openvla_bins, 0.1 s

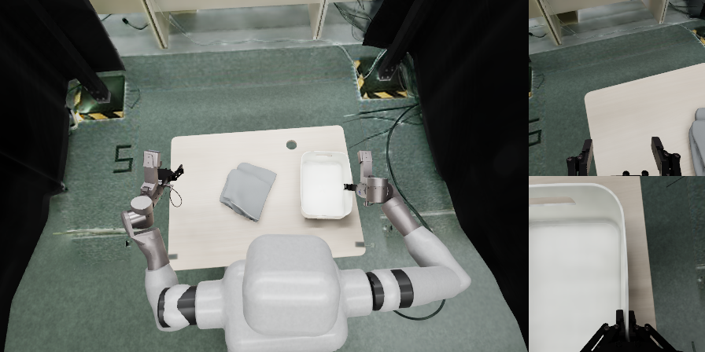R 350 46 1283, -9 0 100, 99 8 9, 4. L -345 -37 1144, 11 -56 82, 99 16 -3, 70. Camera 1296, 0 -34 -94

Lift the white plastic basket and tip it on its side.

128 127 123 128 128 128 0 128 128 128 128 128 128 255
